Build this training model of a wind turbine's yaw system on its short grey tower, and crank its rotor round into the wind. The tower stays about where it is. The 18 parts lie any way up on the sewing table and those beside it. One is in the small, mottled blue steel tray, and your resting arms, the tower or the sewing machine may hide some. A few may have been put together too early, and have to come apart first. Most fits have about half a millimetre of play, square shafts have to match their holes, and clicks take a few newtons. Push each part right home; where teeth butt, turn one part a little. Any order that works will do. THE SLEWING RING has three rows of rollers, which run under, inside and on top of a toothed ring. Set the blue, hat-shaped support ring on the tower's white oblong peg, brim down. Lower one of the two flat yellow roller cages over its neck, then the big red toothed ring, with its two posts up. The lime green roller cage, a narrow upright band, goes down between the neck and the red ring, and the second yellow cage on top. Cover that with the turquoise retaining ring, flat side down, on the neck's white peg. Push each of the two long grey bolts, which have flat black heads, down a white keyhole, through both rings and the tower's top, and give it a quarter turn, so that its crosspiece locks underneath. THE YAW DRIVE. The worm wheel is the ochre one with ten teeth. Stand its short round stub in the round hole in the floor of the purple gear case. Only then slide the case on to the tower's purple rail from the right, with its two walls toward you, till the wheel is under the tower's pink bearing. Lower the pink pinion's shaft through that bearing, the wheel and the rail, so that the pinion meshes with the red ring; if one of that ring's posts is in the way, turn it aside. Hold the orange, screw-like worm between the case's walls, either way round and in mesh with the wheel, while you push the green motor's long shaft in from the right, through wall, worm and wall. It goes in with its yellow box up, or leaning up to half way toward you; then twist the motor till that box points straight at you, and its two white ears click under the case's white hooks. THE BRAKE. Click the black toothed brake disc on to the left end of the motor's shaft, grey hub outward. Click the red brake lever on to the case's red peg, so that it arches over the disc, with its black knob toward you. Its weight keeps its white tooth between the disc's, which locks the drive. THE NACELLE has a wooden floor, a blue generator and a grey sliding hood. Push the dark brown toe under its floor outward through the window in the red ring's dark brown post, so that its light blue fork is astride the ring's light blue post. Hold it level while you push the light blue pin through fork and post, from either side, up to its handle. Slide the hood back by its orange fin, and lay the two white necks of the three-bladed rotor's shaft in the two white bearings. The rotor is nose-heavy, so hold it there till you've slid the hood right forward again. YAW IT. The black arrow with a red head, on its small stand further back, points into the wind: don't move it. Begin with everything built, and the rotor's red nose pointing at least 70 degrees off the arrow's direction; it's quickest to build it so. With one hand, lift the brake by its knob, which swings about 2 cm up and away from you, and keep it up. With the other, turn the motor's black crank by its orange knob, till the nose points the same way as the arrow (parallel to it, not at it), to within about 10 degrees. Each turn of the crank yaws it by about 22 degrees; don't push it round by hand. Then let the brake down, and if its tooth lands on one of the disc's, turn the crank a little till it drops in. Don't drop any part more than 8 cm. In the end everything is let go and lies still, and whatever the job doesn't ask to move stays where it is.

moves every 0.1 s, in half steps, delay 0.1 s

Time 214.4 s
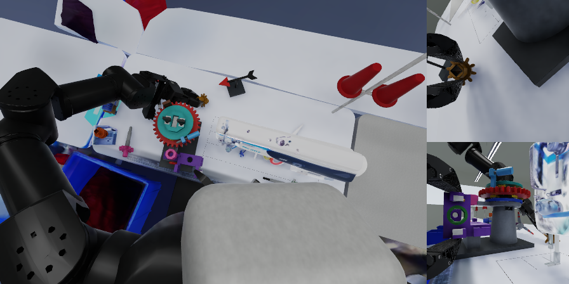C578 R479689267426499568500600501077e576644169 L485707341569572508454535581029e403601285

L501498502500498500487
L501498502500498500487
L502498499500500500487
L501498502
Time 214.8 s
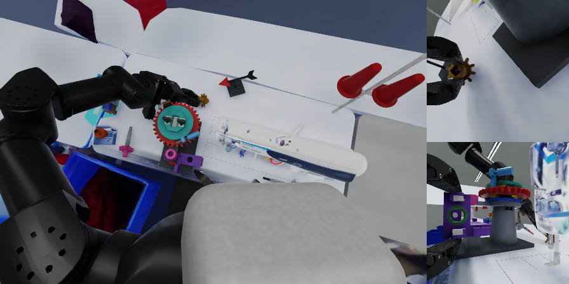C578 R479689267426499568500600501077e576644169 L485706341569572508453535581026e403601285

hold
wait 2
L500470500
L500440500
L516410500496514501490
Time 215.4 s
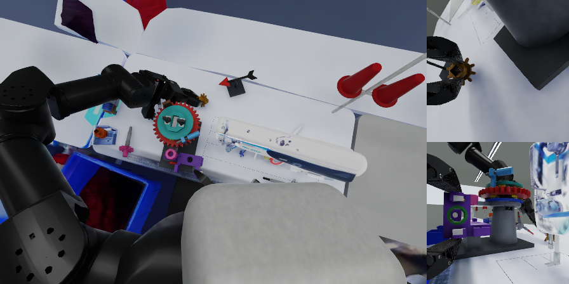C578 R479689267426499568500600501077e576644169 L484703341568573508453536581026e402599285

L531398494493528504490
L538394496493534506490
L532402489494536508490
L523412486494536510490
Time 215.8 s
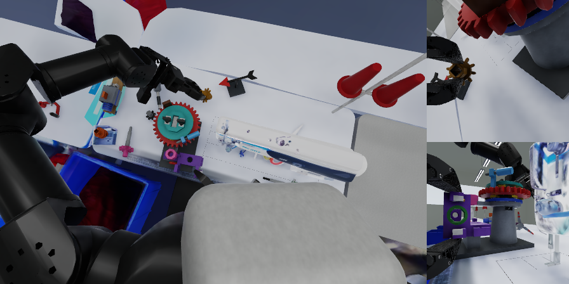C578 R479689267426499568500600501077e576644169 L489685338565575490468539586026e404589289

L521416484497534511490
L518420481499534513490
L517420477499536513490
L513424472502536514490
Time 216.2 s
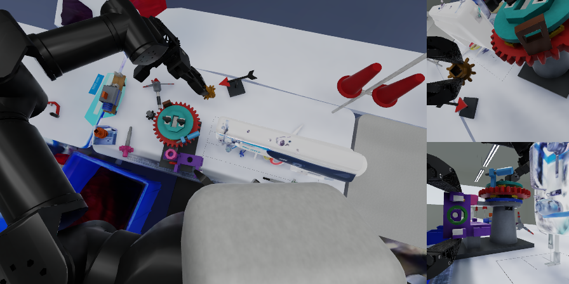C578 R479689267426499568500600501077e576644169 L492668334554579472487540591026e411579294

L511426470504534515490
L508426467504534515490
L505426465504534515490
L502428460507534517490
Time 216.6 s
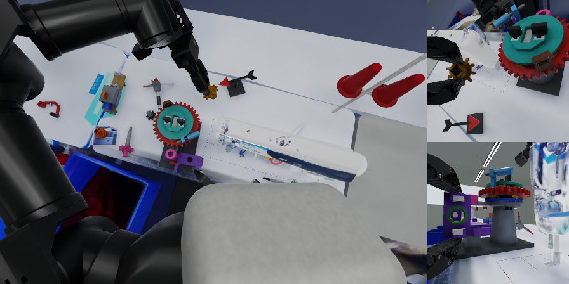C578 R479689267426499568500600501077e576644169 L494653327537585462505539592026e418568296

L499430459508534516490
L496430453510534516490
L493432450513534517490
L491434444513534517490
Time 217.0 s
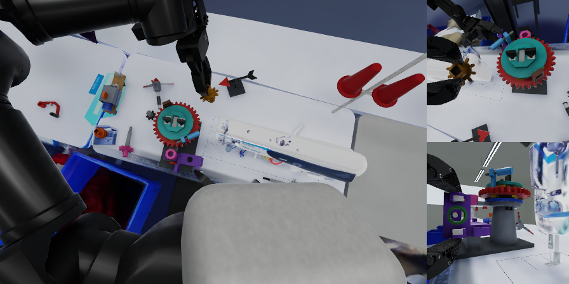C578 R479689267426499568500600501077e576644169 L493639318518590461523535591026e422555295

L489436443512534515490
L483440436514532515490
L480442431519532516490e503424456
L477454430518530514490e500428454
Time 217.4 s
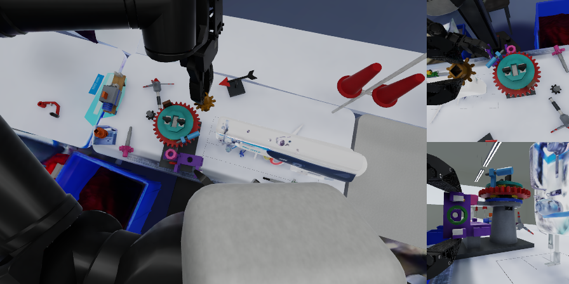C578 R479689267426499568500600501077e576644169 L490626306499595468539530587026e423543289

L475468436517526510490
L477480446513520509490
L477492444512518507490
L475504438516520506490
